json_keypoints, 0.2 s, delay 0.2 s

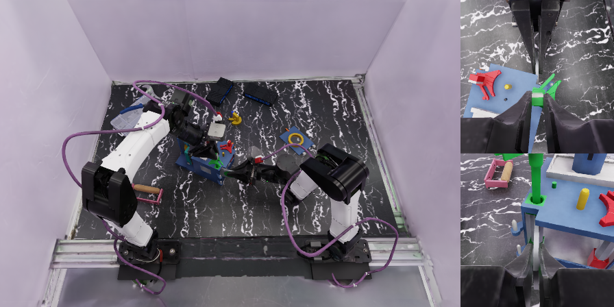R 249 37 93, 20 98 -1, 98 -20 0, 5. L 257 83 201, -17 -78 -61, -98 21 0, 11. Camera -178 29 962, 50 1 -87, -1 -100 -1
{"right": {"points": [224.8, -80.1, 94.5, 236.8, 39.9, 92.8, 261.1, 34.9, 92.9]}, "left": {"points": [277.2, 176.3, 273.7, 242.1, 86.3, 200.8, 272.4, 79.7, 201.0]}}

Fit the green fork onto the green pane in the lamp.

{"right": {"points": [223.8, -80.3, 92.7, 228.3, 41.2, 90.9, 267.5, 33.2, 91.0]}, "left": {"points": [278.4, 175.6, 272.2, 248.6, 85.0, 198.7, 268.2, 80.8, 198.7]}}
